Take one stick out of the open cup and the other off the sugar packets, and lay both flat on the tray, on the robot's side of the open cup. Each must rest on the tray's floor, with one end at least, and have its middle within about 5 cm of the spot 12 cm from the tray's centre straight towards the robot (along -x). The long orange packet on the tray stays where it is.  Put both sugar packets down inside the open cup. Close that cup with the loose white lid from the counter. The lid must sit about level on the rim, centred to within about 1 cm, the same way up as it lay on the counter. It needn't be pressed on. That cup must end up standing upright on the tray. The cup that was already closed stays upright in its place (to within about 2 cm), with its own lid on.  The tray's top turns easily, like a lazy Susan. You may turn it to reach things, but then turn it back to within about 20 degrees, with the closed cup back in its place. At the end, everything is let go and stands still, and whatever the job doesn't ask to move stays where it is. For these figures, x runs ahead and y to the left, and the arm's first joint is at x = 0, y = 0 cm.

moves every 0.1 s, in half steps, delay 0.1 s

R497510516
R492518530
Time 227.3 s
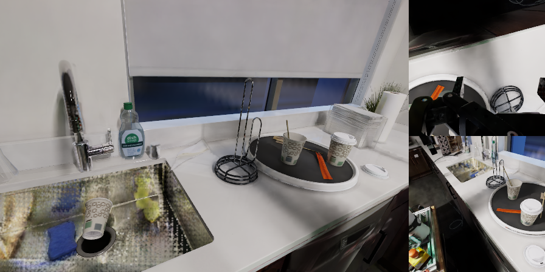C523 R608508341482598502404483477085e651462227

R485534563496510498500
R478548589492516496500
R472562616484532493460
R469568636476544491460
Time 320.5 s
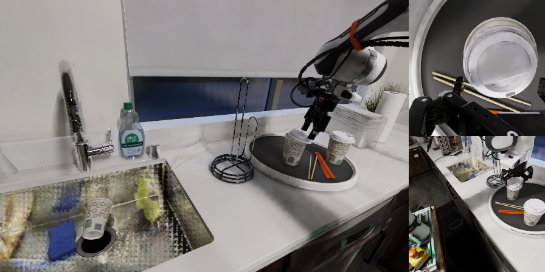C523 R602571428479598503518500598086e618462314

R480500507500500492500
R492502508500502492500
R496506506500502492500
R498506506498502494472
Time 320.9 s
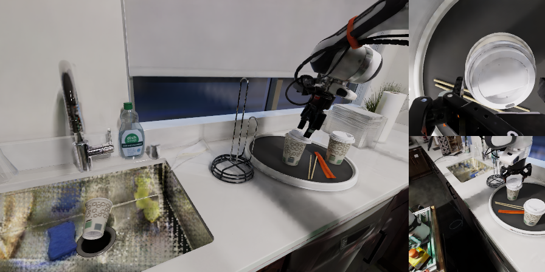C523 R599569428479598504518500598086e617462314

R498508506498500494472
R498508506500500494475
R500508508500500492484
R500508508500500494492
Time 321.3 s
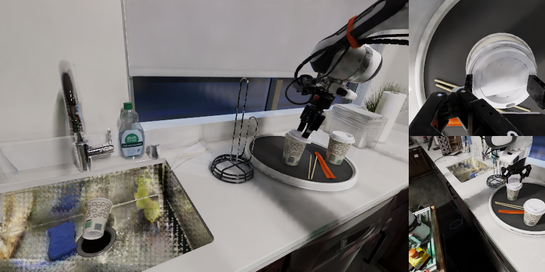C523 R599569428479598503518500598062e617462314

R498510504
R498508504
R498508500
R500506498
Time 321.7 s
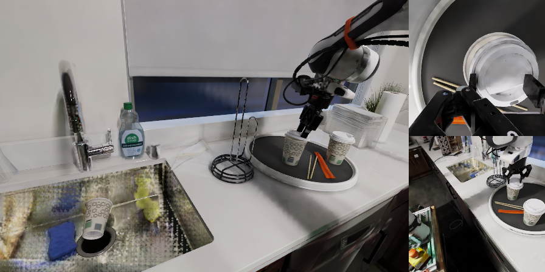C523 R599569429481598503518500598058e616462315

R500506498
R502506498
R502506498
R502506498
R502506498
R502506498
R502506498
R502506498
R502506498
R502506498
R502506498
R502496498
R502484498
R504468498
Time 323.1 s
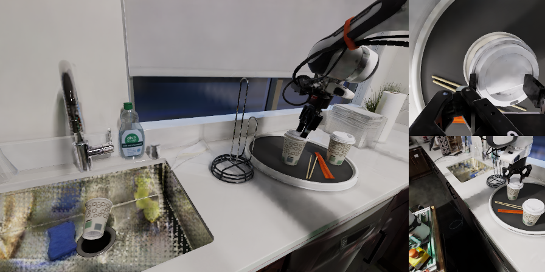C523 R598569429482598503518500598058e616463315

R504452500500496498500
R515450511500482496460
R527450519500468494460
R546458532501448490460
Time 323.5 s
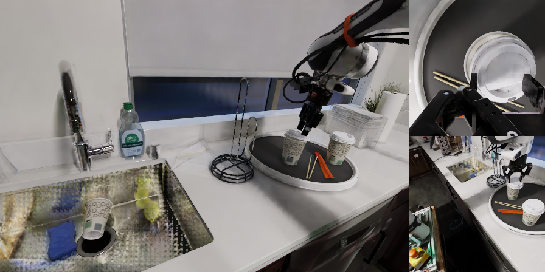C523 R599566429484599501514501599051e616463315

R562468545503432486460
R567480555503422484465
R565488561505416484473
R547502556505422486482
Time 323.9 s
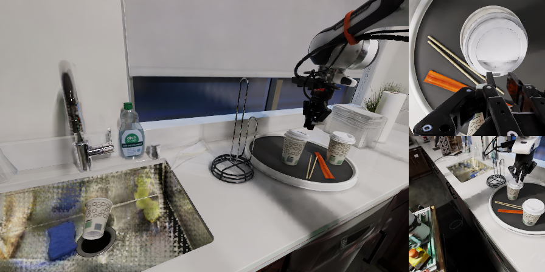C523 R607563433493600498482501598015e617465319

R532516546507430488491
R516532533506450492500
R505542524504466496500
R503544520506480500500
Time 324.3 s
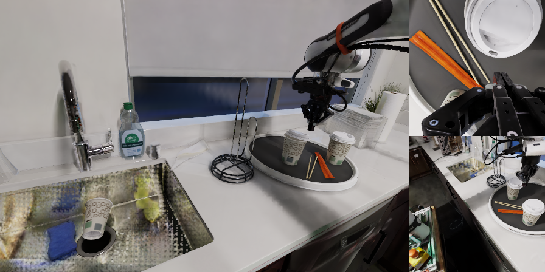C523 R612568438501600497454503589001e616470324

R503542518506488502498
R503522516506492504498
R503504512506492506498
R501490512506494506498
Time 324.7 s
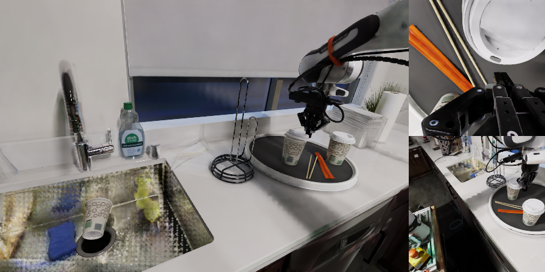C523 R613576439503600497450504587001e615473326

R501482510506494506498
R499482510506494506498
R499482510506494506498
R498482506504496506498
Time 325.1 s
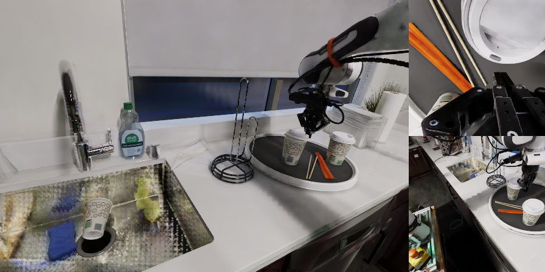C523 R613576440503600498449503586001e615473327

R496484502504498506498
R496488498
R494494496
R496500492
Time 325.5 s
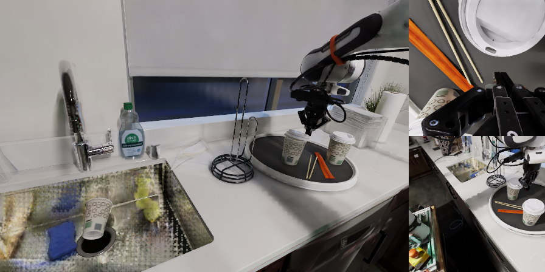C523 R613574441501600500447501585001e616472326

R496506492
R500506492
R500504494
hold
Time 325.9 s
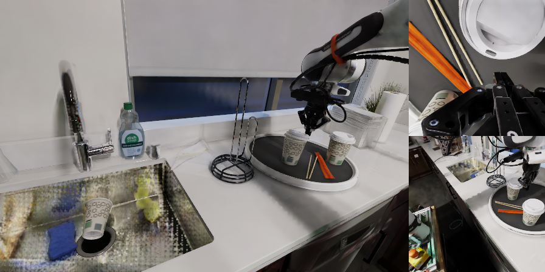C523 R613574441500600500448500585001e616472326

hold
hold
hold
hold
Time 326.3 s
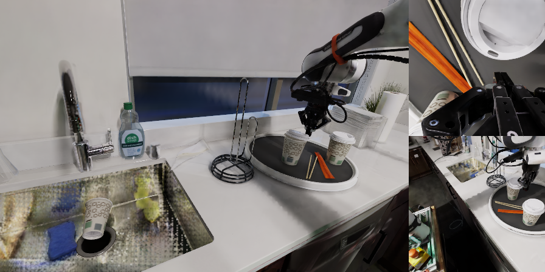C523 R613574440500600500448500585001e616472326

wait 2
R494502496
R490504495
R486504491
R483504489
R483500489
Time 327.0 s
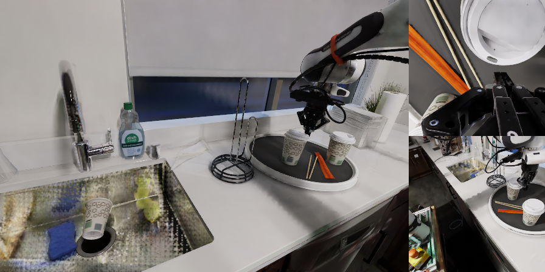C523 R611574440500600500447500585001e615471325

R485498489
R488498491
R490498491
R492498492
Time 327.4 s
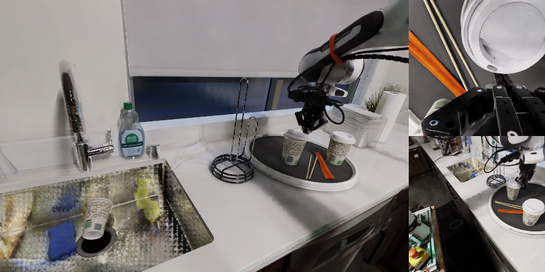C523 R609575438500600500446500584001e615471324

R492498492
R496498494
hold
hold
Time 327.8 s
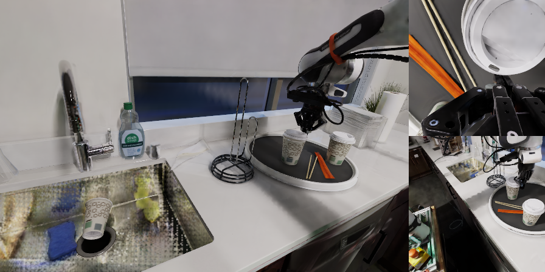C523 R607575437499600500446500584001e615470324

hold
hold
hold
hold
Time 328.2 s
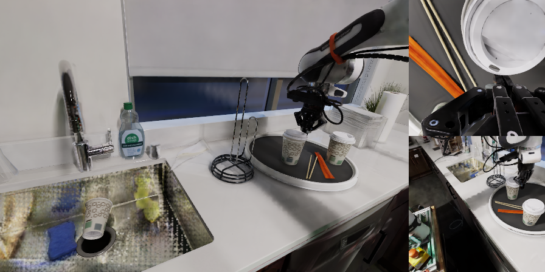C523 R607574437499600500447500585001e615470323

hold
hold
R504500500
R504500500
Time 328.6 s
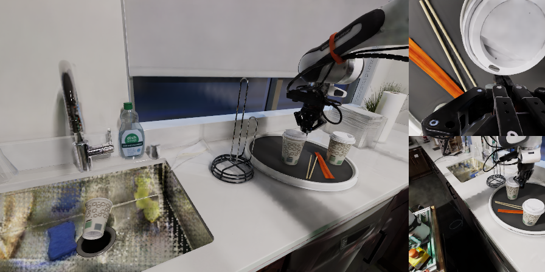C523 R607574437499600500448500585001e615470323

hold
hold
hold
hold
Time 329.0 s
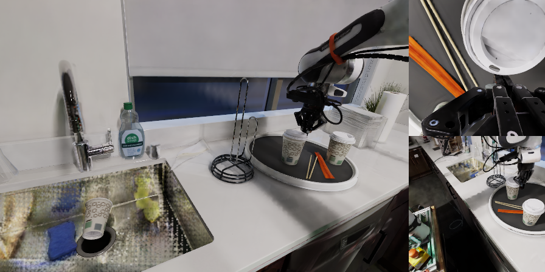C523 R607574437500600500448500585001e615470323

R504500502
R506500504
R508500506
R510500507
R512500507
R516500509
R517500511
R519500513
R519500513
R519500515
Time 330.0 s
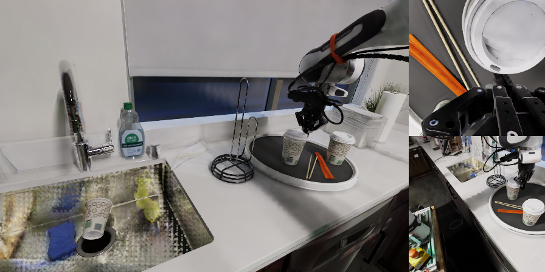C523 R609574437500600500448500586001e615470323

R517500515494500508498
R515502513491502514498
R511502513487504521540
R503504514483504527540
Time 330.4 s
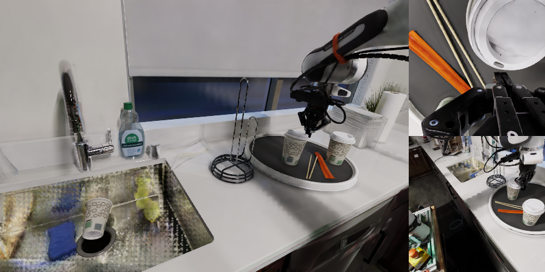C523 R611574437499600499450500587003e616470324

R497506516485502527540
R493510518485502525540
R489512521489500519540
R487512521493498514540
